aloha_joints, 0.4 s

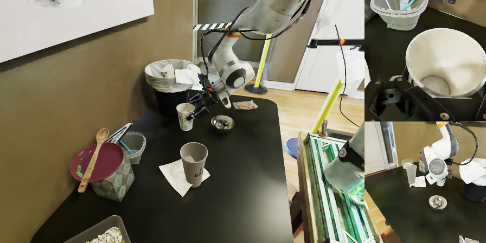R joints -17 31 -4 -122 108 137 32, 631 -119 149, 71 41 -57, 50 -86 1, 82. Camera 351 559 652, 33 -73 -60, -92 -39 -3
[-0.295, 0.547, -0.062, -2.123, 1.887, 2.397, 0.553, 0.92]

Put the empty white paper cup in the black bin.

[-0.261, 0.180, -0.039, -2.259, 1.662, 2.562, 0.941, 0.93]
